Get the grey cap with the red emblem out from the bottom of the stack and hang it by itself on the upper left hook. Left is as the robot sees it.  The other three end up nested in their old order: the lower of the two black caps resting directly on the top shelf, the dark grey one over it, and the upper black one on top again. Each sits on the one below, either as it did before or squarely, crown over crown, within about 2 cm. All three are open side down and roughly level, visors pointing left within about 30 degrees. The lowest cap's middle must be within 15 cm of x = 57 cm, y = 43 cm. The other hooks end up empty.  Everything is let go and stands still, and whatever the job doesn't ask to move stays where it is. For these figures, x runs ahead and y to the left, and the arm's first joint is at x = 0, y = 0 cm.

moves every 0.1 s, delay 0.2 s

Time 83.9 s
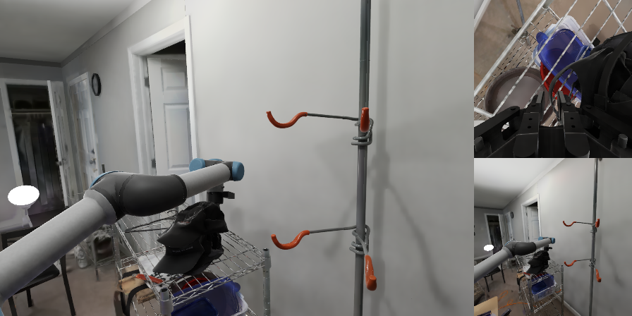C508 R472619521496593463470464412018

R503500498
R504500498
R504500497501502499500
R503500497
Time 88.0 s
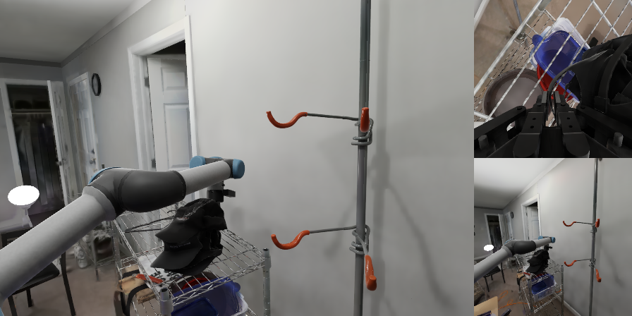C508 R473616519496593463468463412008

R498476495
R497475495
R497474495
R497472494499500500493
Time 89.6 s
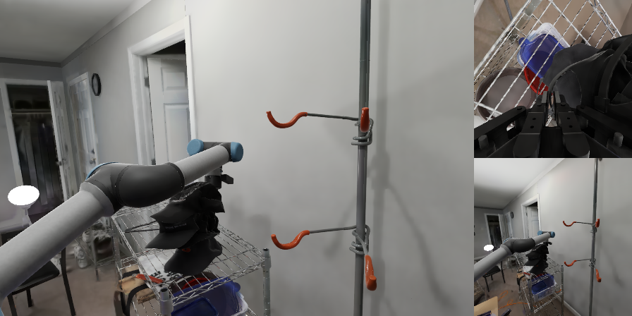C508 R471600514495591460469460414008

R499497500
R499497500
hold
hold
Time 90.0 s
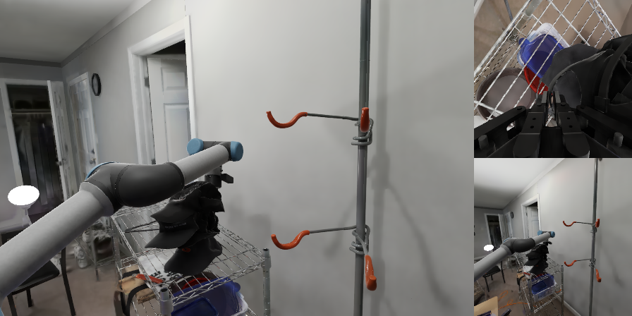C508 R471599514495591460469460414008

hold
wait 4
R495501500500508500493
R489501499500515500493
R484501501500522500493
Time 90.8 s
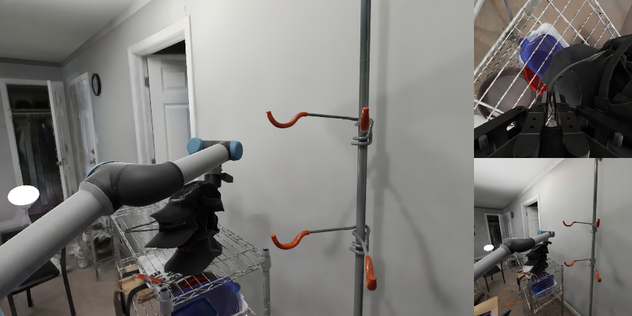C508 R471598515495591460469461414008

R482501502500527500493
R482500504500530501493
R482500506500531501493
R483499507500532502493
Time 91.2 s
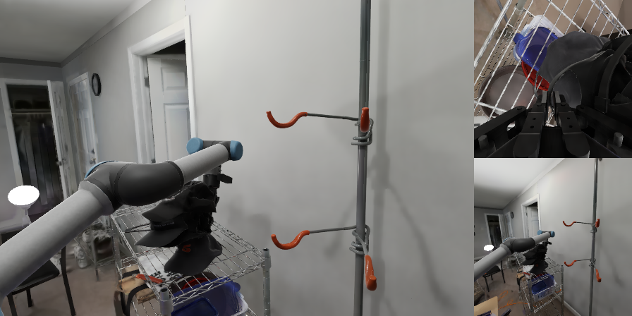C508 R467599515489591461456460420008

R483500508500532502493
R484500509500532502493
R484500510501532502493
R484500511501532502493
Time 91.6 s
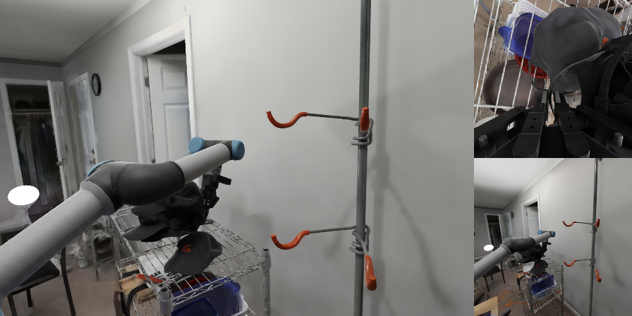C508 R462599516479591465437460434008

R484499511502532502493
R485503512502532502493
R485506512502532502493
R489506509501524502493
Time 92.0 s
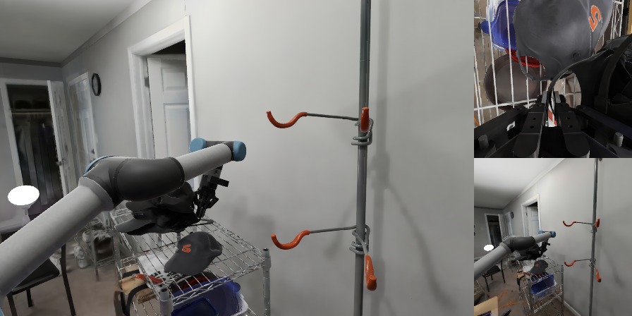C508 R457599519469591472423459452008

R489508509501524502493
R489509510502525502493
R492507508502520501493
R491509509502522501493
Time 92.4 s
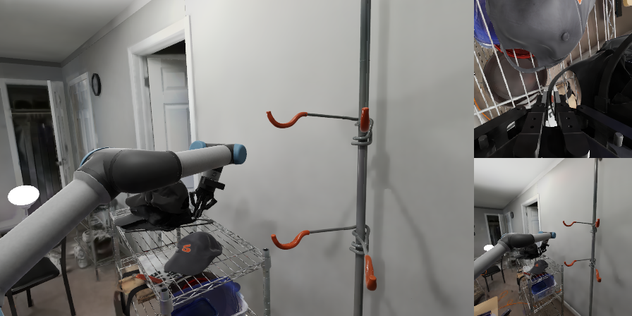C508 R454601521462591481414458470008

R490509510502523501493
R493508508501519501493
R491509509502521501493
R490509510502523501493
